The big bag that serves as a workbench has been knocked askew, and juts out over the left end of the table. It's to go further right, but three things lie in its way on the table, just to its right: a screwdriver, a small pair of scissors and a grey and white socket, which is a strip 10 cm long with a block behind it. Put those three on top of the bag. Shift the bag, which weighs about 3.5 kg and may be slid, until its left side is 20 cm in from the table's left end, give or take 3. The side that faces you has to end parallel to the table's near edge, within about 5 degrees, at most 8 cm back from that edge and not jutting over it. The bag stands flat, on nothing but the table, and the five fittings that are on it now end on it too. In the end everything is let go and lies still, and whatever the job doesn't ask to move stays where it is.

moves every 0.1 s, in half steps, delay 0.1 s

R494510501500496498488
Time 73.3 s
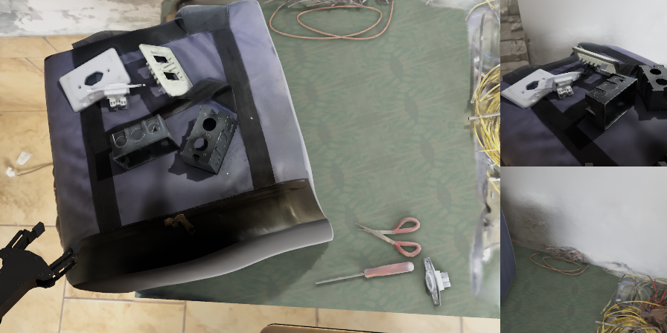C572 R603681267472556578594499534062e600674178 L396681276535558574590500457062e389672188

R486520501498492498488
R470540501496484496492
R460554502495478492500
R472540501498484496500
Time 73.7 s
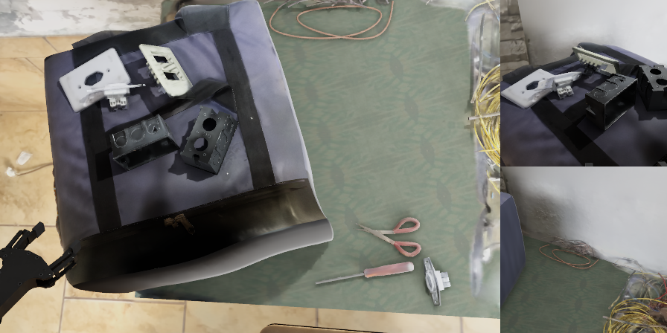C572 R598688267467559574590497544050e599676179 L396681276535558574590500457062e389672188

R472538501498484496500
R464552502495480494500
R456558503493478493500
R458558504495478492500
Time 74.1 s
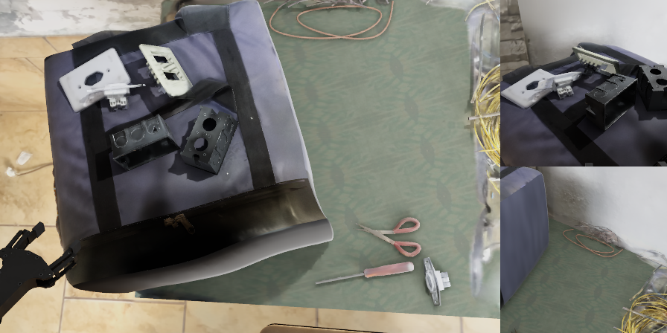C572 R592697268461562568584495554050e598679182 L396681276535558574590500457062e389672188

R456558503495476492500
R458558502495476494500
R458558502495476492500
R458560502495478494500
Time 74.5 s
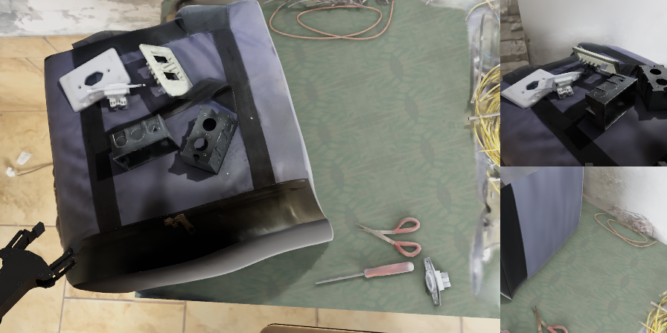C572 R583710268453567557572492569050e596684186 L396681276535558574590500457062e389672188

R456556503495476494500
R458556504495476492500
R458558504495476492500
R458556504495478494500
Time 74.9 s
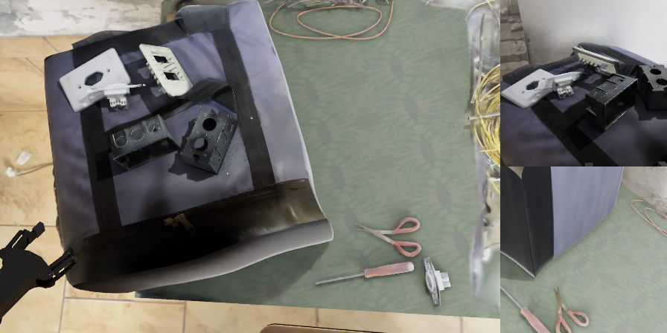C572 R575721268448571547560491580050e594687190 L396681276535558574590500457062e389672188

R458556504495478494500
R458558504495478492500
R458556504495478492500
R458556506495478492500
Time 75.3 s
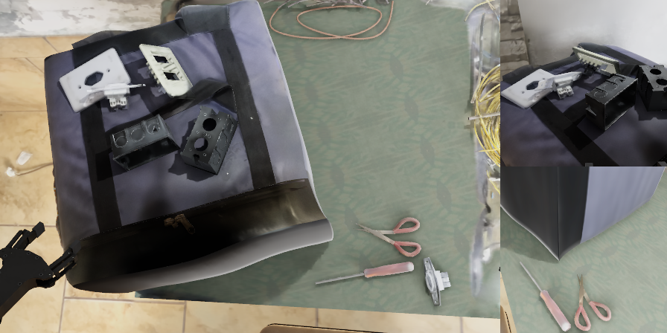C572 R566734269445577534544491590050e592691196 L396681276535558574590500457062e389672188

R458558506495476492500
R458556504495476494500
R458556504495478494500
R458558506495478492500
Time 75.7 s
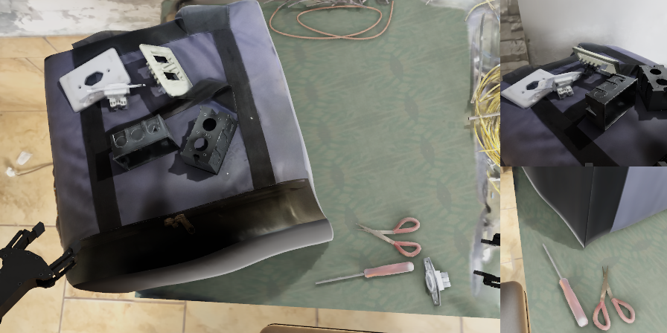C572 R558746269445581522527493596050e590693202 L396681276535558574590500457062e389672188

R460554506497480494500
R460554506497478494500
R458558502495478492500
R464544506495482494500
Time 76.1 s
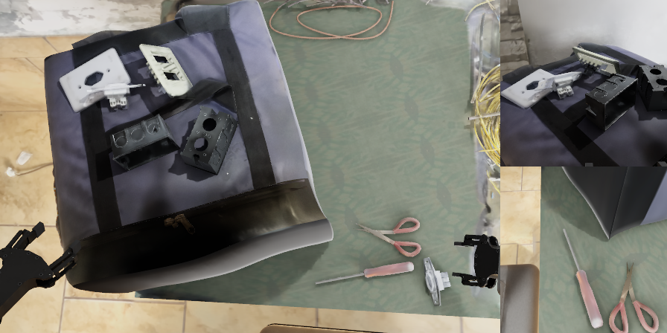C572 R550758269447584511511495599050e587696209 L396681276535558574590500457062e389672188

R464544506498482496500
R466548506497482494500
R472534501498488496500
R478526504498490498500
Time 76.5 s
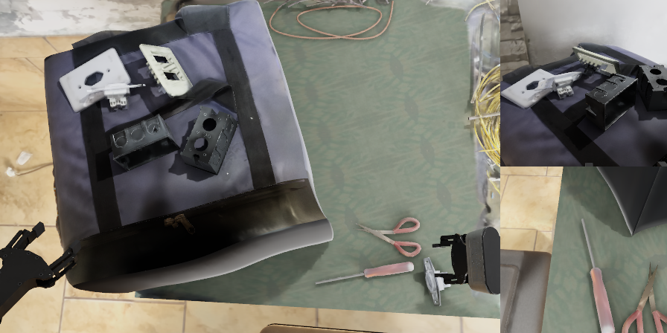C572 R544766270449586503500496600050e584697215 L396681276535558574590500457062e389672188

R480528502498490496500
R480524502498492496500
R482520502500492498500
R486518501500492498500
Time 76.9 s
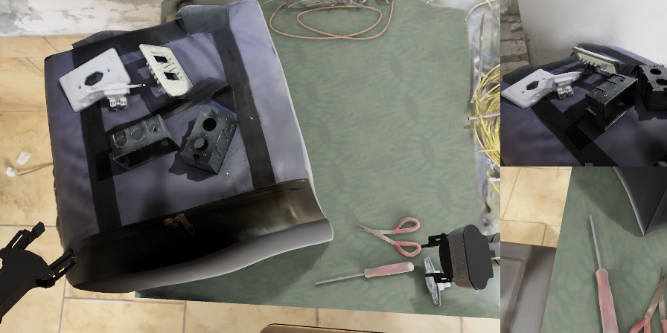C572 R541771270451587499494498600050e581697219 L396681276535558574590500457062e389672188

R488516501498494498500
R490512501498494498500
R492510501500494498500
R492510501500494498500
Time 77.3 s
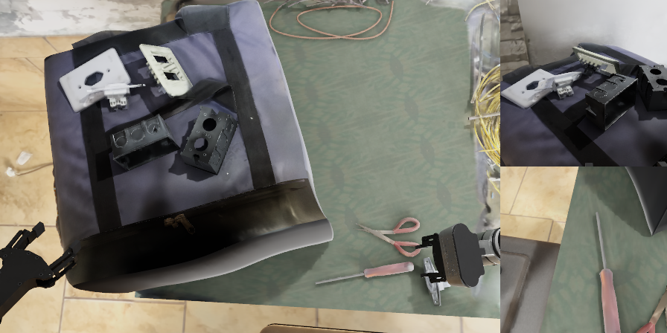C572 R539774270452588496489499599050e580697221 L396681276535558574590500457062e389672188

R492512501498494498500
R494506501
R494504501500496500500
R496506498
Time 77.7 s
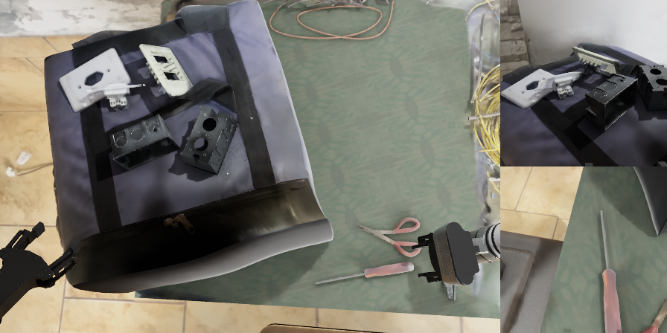C572 R538775271453588494486500599050e580697223 L396681276535558574590500457062e389672188

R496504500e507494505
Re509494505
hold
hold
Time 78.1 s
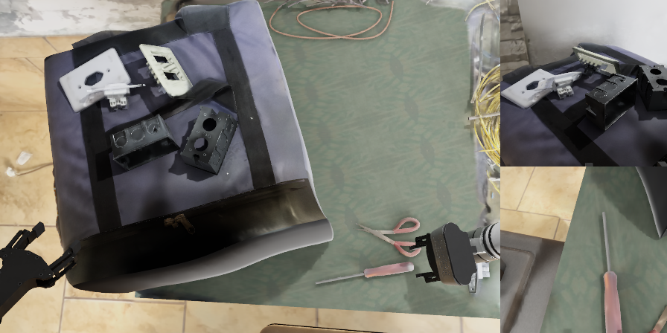C572 R537776271453588494486500599050e580697224 L396681276535558574590500457062e389672188

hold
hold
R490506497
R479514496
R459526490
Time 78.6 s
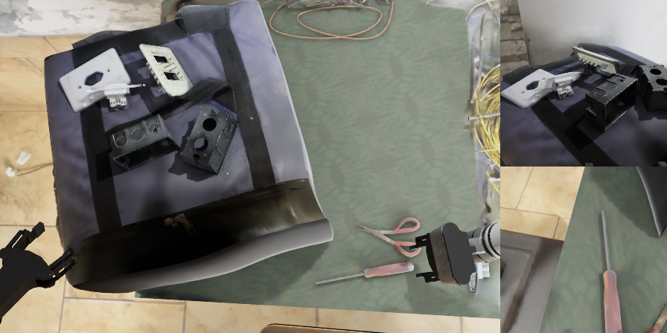C572 R536777270453588494486499599050e579697223 L396681276535558574590500457062e389672188

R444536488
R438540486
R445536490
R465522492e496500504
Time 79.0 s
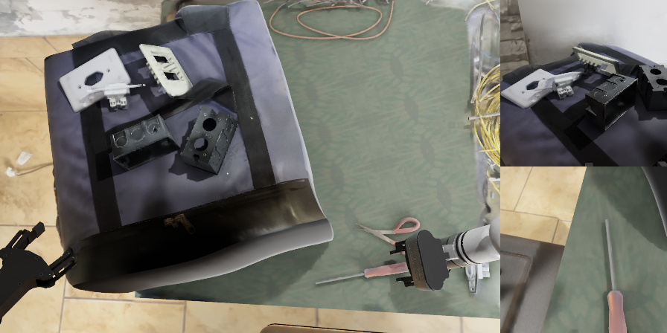C572 R527784269453588494486500599050e574699223 L396681276535558574590500457062e389672188

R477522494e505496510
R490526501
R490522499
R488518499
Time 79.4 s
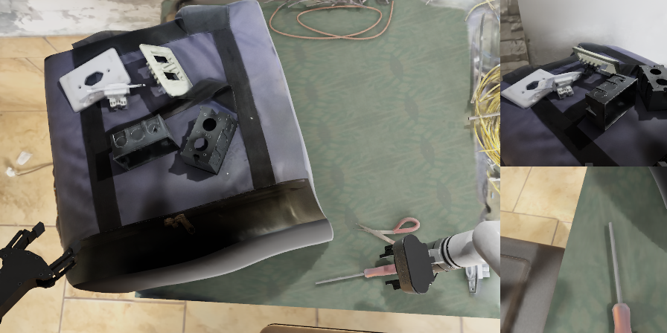C572 R522789268453588494486500599050e573700224 L396681276535558574590500457062e389672188

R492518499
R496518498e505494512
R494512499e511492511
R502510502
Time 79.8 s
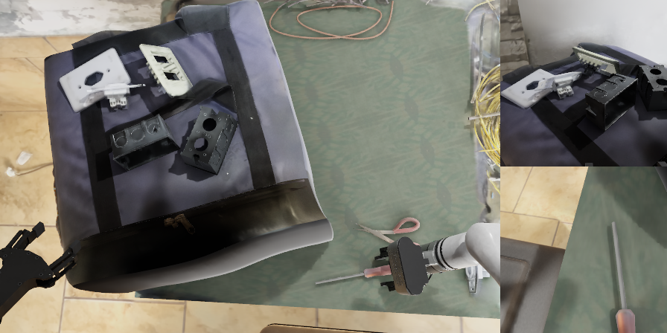C572 R521792267453588493486500599050e572699225 L396681276535558574590500457062e389672188

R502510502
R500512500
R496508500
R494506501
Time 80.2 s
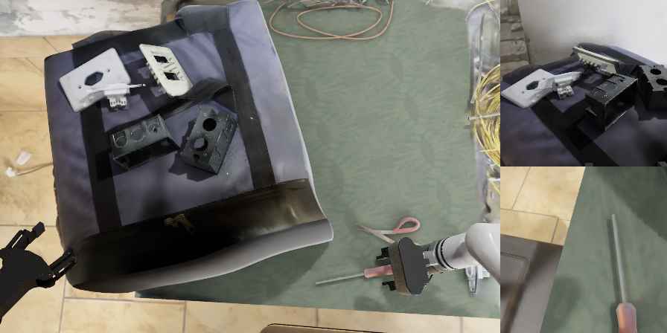C572 R522795267453588493486500599050e573699226 L396681276535558574590500457062e389672188

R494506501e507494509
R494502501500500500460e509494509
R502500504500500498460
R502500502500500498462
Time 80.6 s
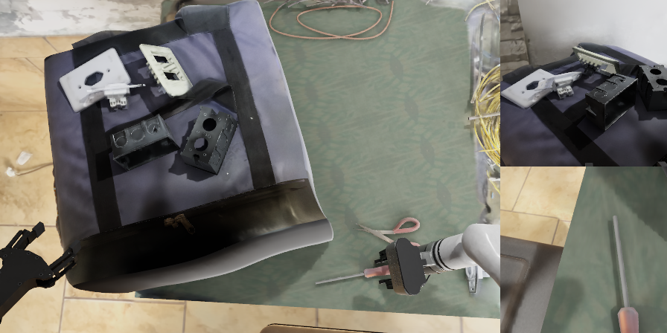C572 R521795268453588493486500599019e573698227 L396681276535558574590500457062e389672188

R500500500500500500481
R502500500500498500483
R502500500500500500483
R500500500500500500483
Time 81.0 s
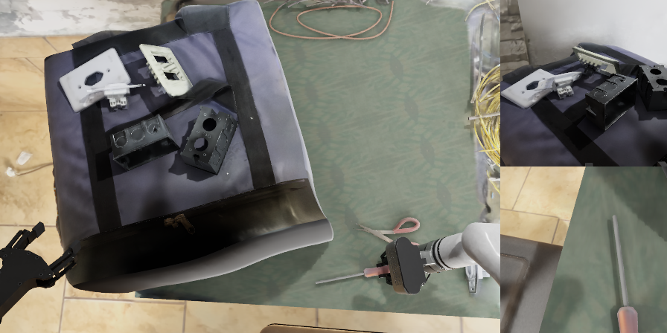C572 R521795268453588493485500599018e574698227 L396681276535558574590500457062e389672188

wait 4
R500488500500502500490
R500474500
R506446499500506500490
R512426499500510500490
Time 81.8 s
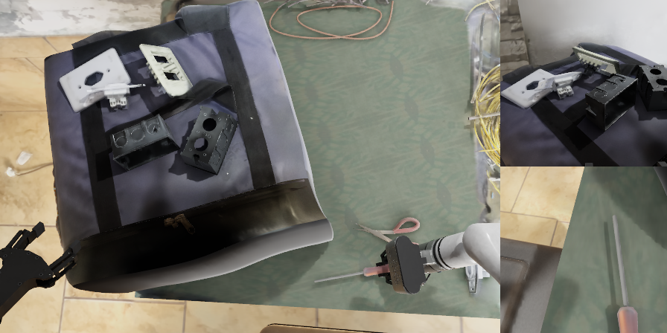C572 R520789268453588494489501599018e577698225 L396681276535558574590500457062e389672188

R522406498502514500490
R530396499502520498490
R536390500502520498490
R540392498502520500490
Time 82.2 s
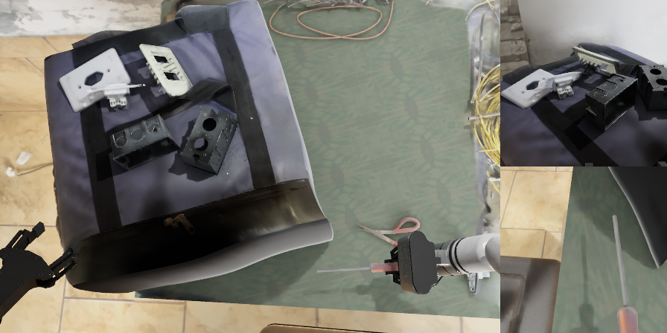C572 R525768268453588501502500600018e585695219 L396681276535558574590500457062e389672188

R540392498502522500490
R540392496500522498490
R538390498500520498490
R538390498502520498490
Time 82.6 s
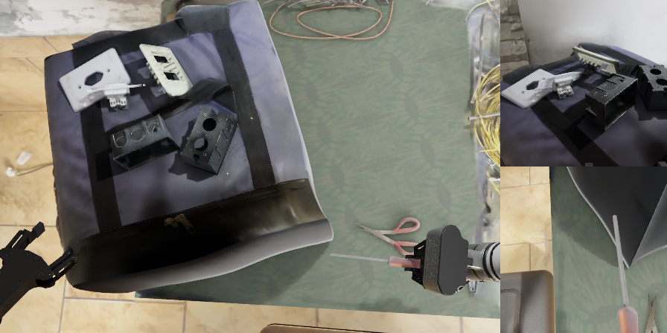C572 R532746267453588508520501598018e594689216 L396681276535558574590500457062e389672188

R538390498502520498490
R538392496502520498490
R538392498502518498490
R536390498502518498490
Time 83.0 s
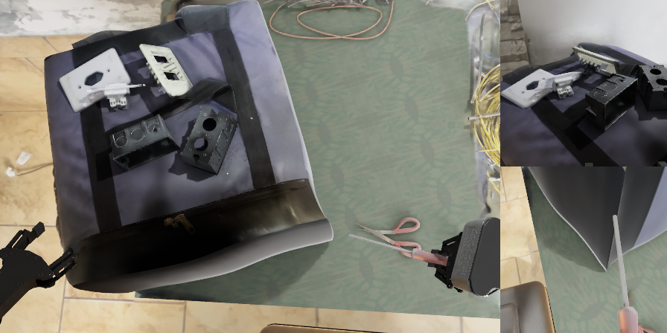C572 R539723267455588516536502593018e601680219 L396681276535558574590500457062e389672188

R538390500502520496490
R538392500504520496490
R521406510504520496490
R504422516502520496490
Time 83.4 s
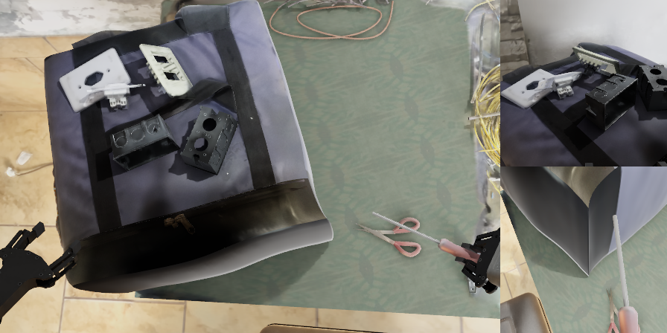C572 R545702267459588523552501586018e608665226 L396681276535558574590500457062e389672188

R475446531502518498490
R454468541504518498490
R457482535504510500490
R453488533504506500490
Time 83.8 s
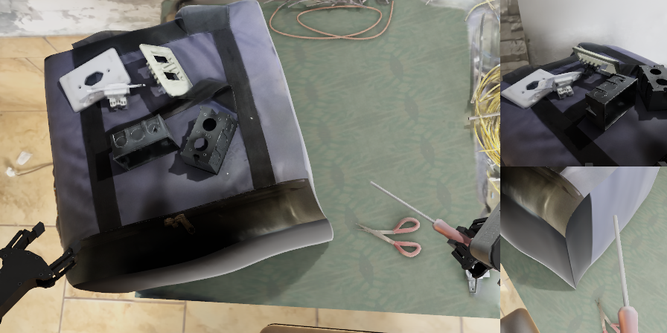C572 R538694273463588528562501579018e607654237 L396681276535558574590500457062e389672188

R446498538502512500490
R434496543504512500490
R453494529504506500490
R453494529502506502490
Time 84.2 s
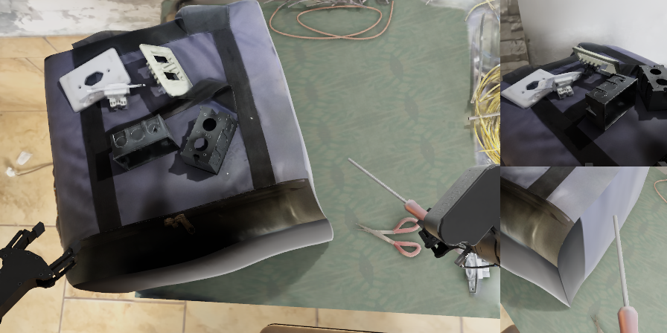C572 R528694280466588532568500573018e600649248 L396681276535558574590500457062e389672188

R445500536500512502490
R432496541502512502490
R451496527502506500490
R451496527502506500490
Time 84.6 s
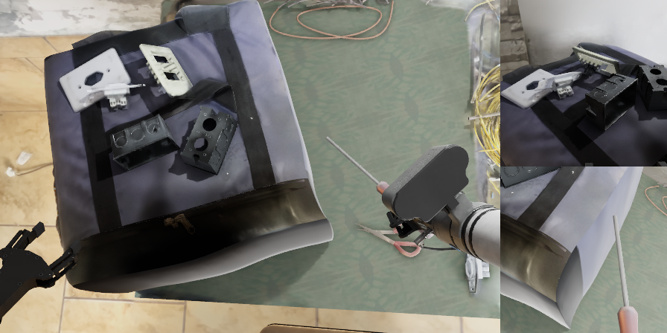C572 R518695287469588535574500567018e590646257 L396681276535558574590500457062e389672188

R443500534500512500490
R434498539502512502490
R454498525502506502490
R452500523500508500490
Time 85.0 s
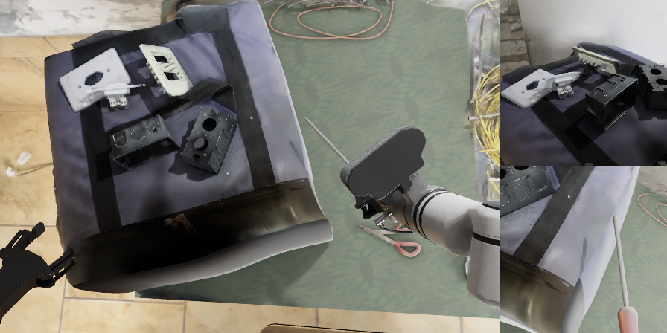C572 R508695294471588538579500561017e578644264 L396681276535558574590500457062e389672188

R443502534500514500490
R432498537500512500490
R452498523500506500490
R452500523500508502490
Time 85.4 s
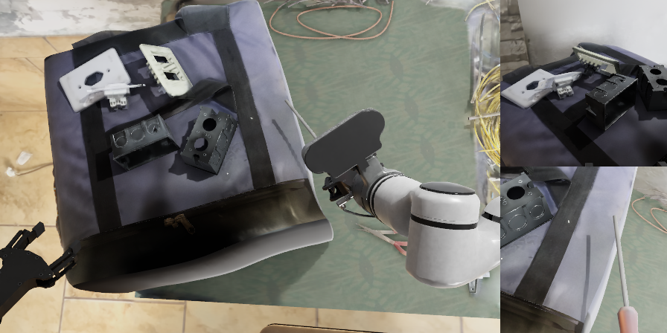C572 R498695300475588540584500554017e566643268 L396681276535558574590500457062e389672188

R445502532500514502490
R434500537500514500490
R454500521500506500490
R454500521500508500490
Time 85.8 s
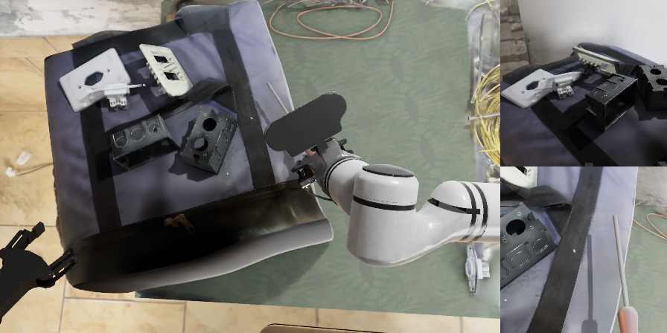C572 R488695306478588542589500546017e555641270 L396681276535558574590500457062e389672188

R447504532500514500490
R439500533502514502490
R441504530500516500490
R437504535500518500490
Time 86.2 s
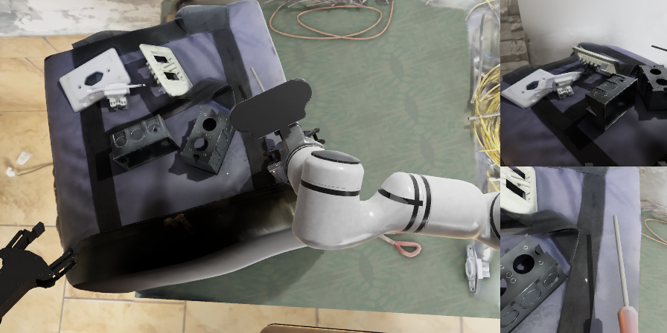C572 R480696313483588544593500537017e544639269 L396681276535558574590500457062e389672188

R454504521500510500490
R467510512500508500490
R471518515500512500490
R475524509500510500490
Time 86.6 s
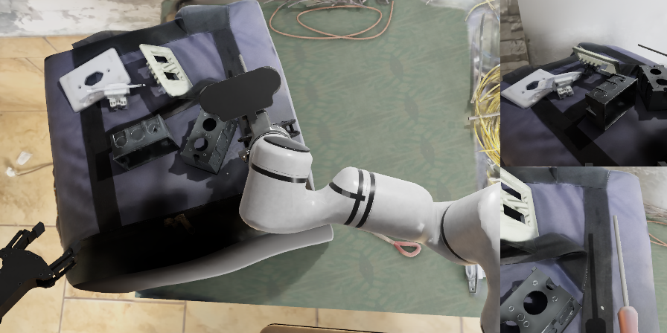C572 R471698318487588545596500527017e532638267 L396681276535558574590500457062e389672188

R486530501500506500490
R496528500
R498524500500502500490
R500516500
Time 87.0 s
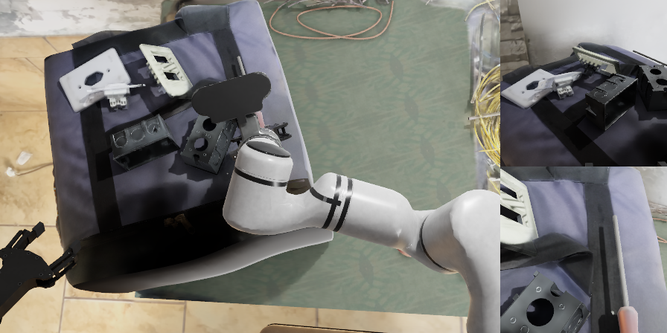C572 R470703319489588546597500524017e528640265 L396681276535558574590500457062e389672188

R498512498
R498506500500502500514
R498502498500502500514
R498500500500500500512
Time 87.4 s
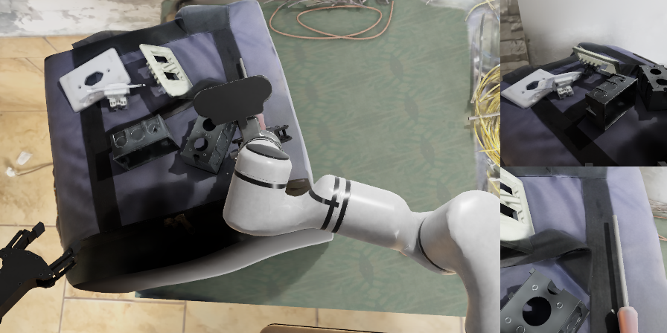C572 R470704319489588546597500523027e528641265 L396681276535558574590500457062e389672188

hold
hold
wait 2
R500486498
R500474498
